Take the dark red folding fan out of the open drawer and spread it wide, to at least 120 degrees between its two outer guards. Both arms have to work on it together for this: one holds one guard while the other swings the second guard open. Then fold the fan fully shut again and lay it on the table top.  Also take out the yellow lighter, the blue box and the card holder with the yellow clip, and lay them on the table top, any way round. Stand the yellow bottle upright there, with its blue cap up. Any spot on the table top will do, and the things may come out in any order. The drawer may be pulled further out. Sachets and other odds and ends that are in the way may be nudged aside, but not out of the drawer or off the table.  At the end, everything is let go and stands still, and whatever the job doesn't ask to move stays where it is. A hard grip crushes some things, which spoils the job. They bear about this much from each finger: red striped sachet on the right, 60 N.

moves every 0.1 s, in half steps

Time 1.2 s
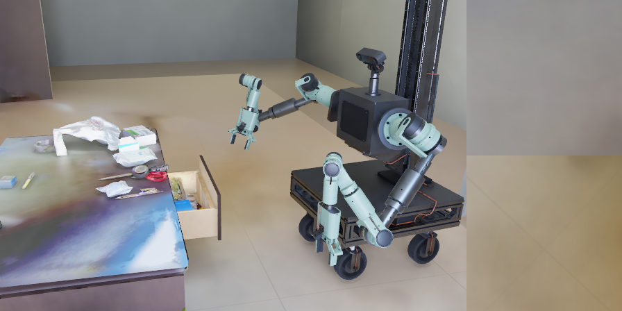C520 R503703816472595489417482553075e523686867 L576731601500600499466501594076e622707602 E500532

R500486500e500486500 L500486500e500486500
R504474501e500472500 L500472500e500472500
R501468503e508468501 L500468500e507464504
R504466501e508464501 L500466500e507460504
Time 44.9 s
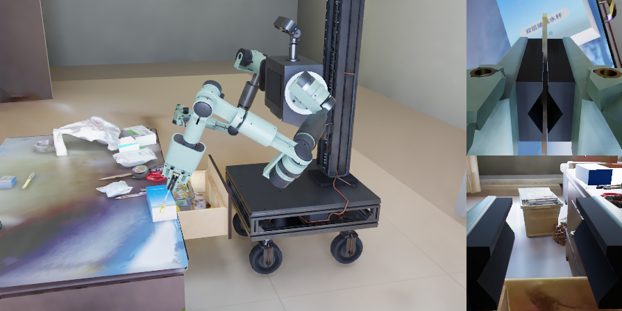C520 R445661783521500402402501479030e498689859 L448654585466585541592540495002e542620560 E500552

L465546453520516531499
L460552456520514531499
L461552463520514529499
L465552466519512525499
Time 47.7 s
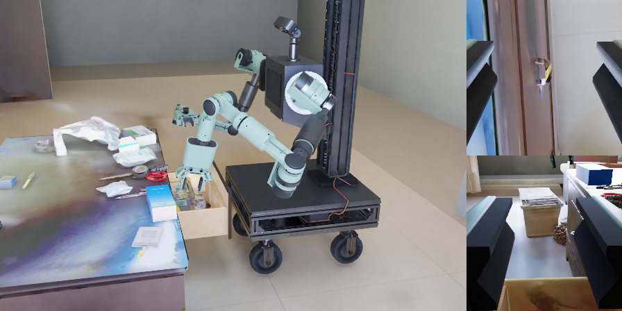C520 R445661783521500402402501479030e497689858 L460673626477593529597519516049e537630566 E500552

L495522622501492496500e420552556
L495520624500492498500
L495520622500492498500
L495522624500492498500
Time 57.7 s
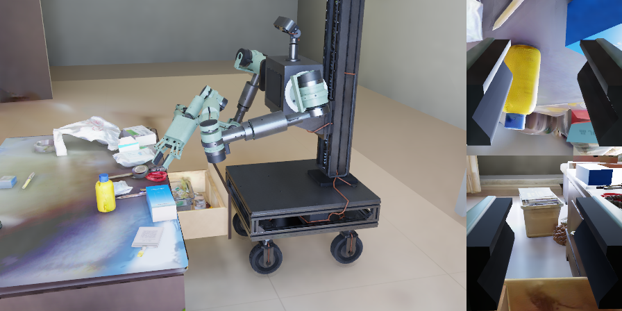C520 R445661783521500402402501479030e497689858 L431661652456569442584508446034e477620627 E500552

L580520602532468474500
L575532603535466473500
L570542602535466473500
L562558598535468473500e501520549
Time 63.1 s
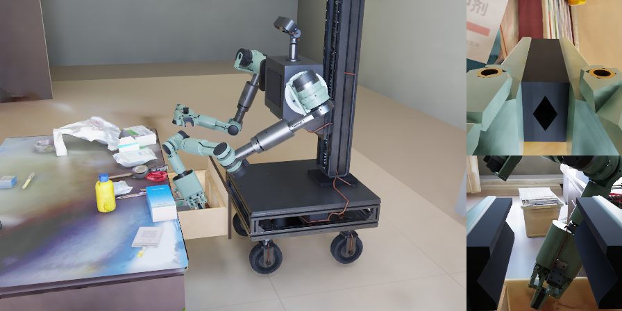C520 R445661783521500402402501479030e497689858 L464739714540591511591459507000e487650656 E500552

L489396506
L490396506
L493440505
L496486499
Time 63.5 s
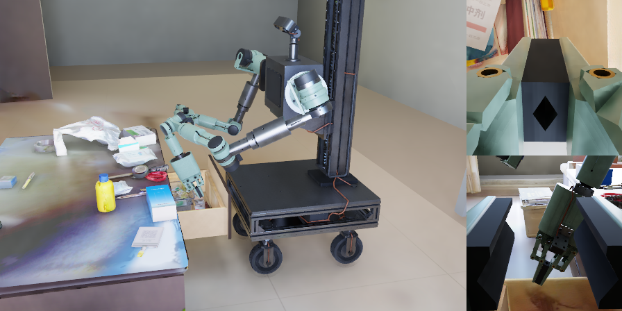C520 R445661783521500402402501479030e497689858 L462722716539591511591460506000e483644653 E500552

hold
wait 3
L501536504500494502540
L500572508499486506540
L502582509499484506540
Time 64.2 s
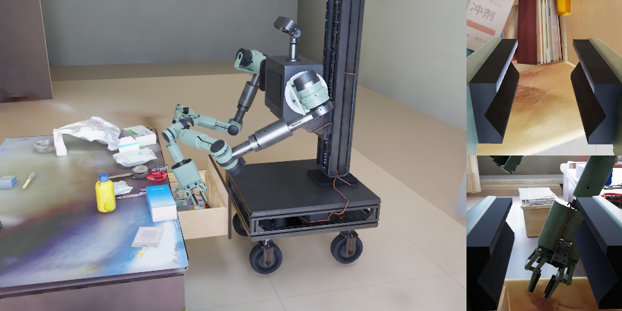C520 R445661783521500402402501479030e497689858 L461732716536592513592462513034e486648652 E500552

L502582509499484506523
L501548504499490504510
L502512500
hold
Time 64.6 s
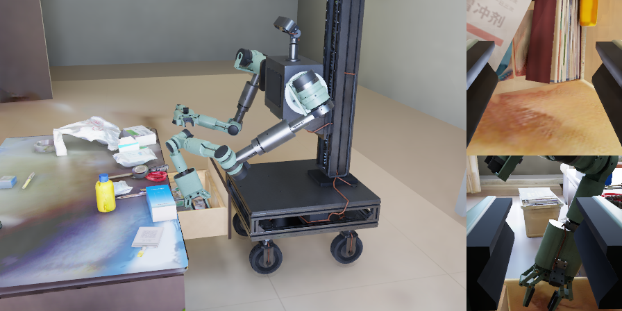C520 R445661783521500402402501479030e497689858 L462741717534593514591464518048e489653652 E500552

hold
L531522489498514508469
L561544475498528516469
L551556483498516516478
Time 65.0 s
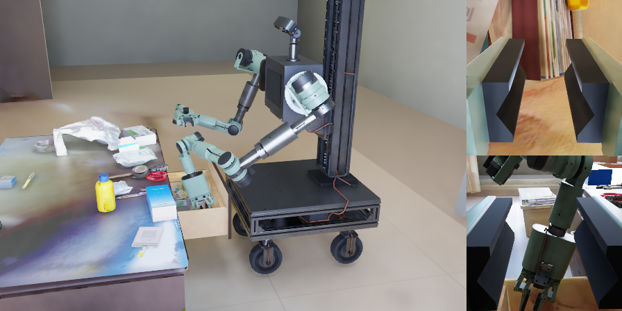C520 R445661783521500402402501479030e498689859 L468745715529595510595470508020e492657647 E500552

L526556495499502516500
L511542498498500510505
L506528499
L498514500500500500514
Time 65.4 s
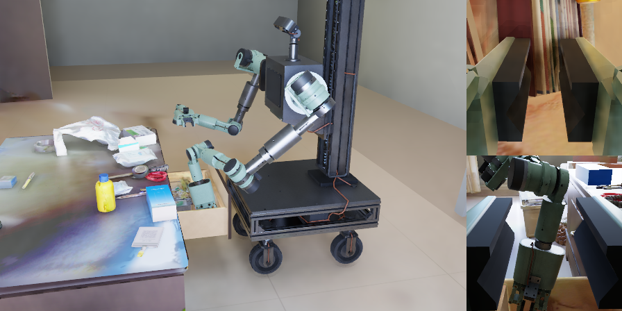C520 R445661783521500402402501479030e498689859 L471754714522597509597477508017e498663645 E500552

L492506498500500500514
L486506497500500500518
L482506498500500500512
L492512500500500500512
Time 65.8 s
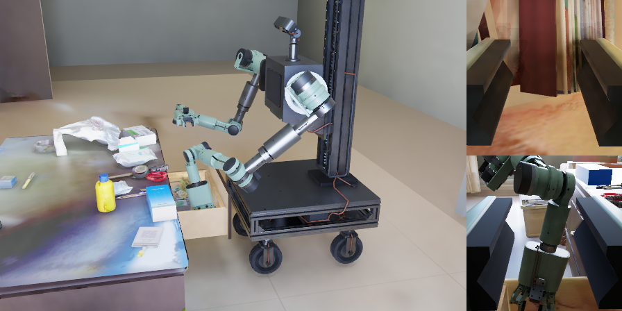C520 R445661783521500402402501479030e498689859 L469756714522597509597477508035e497662646 E500552

L502518502500500500507
L506518501500500500506
L506516501
L504508501
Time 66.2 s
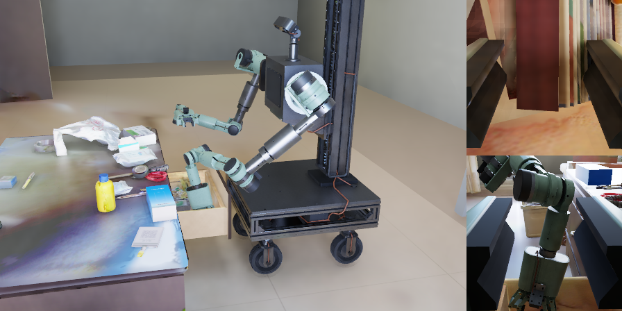C520 R445661783521500402402501479030e498689859 L469759714522597509597477508040e498663647 E500552

hold
hold
hold
L502502500500500500494
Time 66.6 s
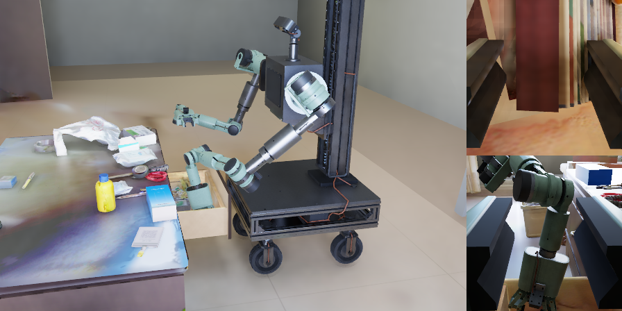C520 R445661783521500402402501479030e498689859 L469759714522597509597478508040e498663647 E500552

L504502499500500500494
L504502499500500500488
L506502501500500500488
L508500502500500500488
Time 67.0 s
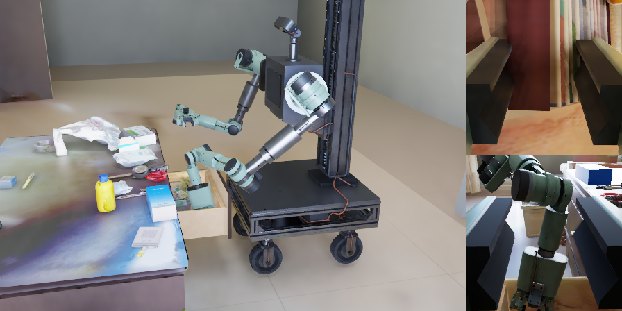C520 R445661783521500402402501479030e498689859 L470759714522597509597477509029e498663647 E500552

L508502500500500500488
L502500500500502500488
L501502496500502500488
L498500498502502500494
